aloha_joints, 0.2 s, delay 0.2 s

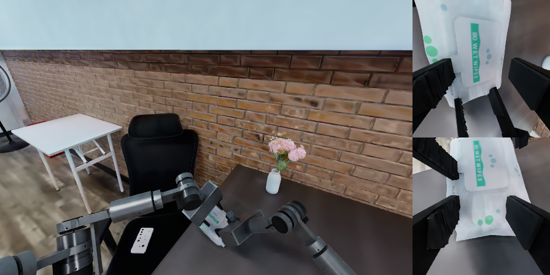R joints 127 -93 -98 -84 20 70 -1, 551 -72 48, 52 42 -75, 61 -79 -1, 57. L joints 23 103 -42 -54 -34 69 -115, 596 -27 69, 35 -31 -88, 59 -66 46, 72. Base. Camera 76 1 669, 90 0 -43, 0 -100 0
[0.393, 1.798, -0.728, -0.939, -0.589, 1.208, -2.012, 1.00, 2.210, -1.628, -1.710, -1.468, 0.349, 1.221, -0.025, 0.79, 0.000, 0.000, 0.000]

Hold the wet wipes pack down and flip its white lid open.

[0.375, 1.795, -0.724, -0.933, -0.601, 1.205, -2.017, 1.00, 2.228, -1.630, -1.713, -1.456, 0.340, 1.252, -0.026, 0.77, 0.000, 0.000, 0.000]
